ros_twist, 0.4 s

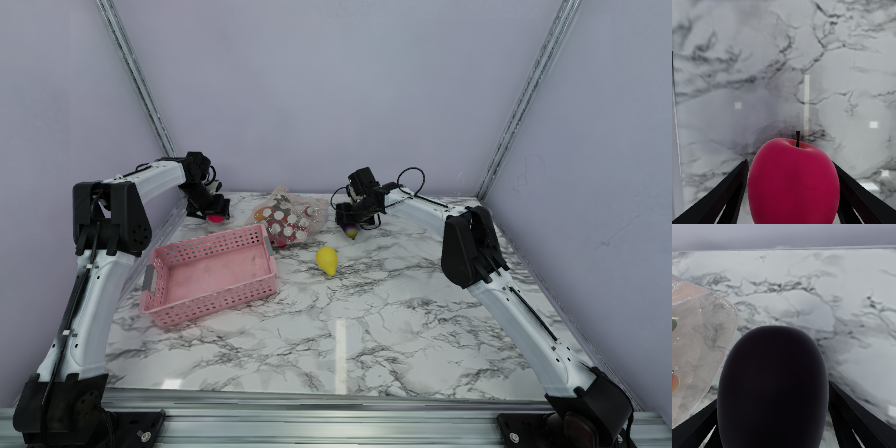R 575 -48 27, 54 33 -77, 26 -94 -22, 80. L 588 406 24, 35 -1 -94, 1 -100 1, 80. Camera -90 2 574, 76 -1 -65, 0 -100 2

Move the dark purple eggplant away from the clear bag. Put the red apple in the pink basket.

right_twist: {linear: {x: 0.001, y: 0.001, z: -0.001}, angular: {x: 0.00, y: 0.01, z: 0.01}}
right_gripper: {position: 0.066}
left_twist: {linear: {x: 0.000, y: -0.002, z: -0.001}, angular: {x: 0.00, y: -0.01, z: 0.00}}
left_gripper: {position: 0.065}
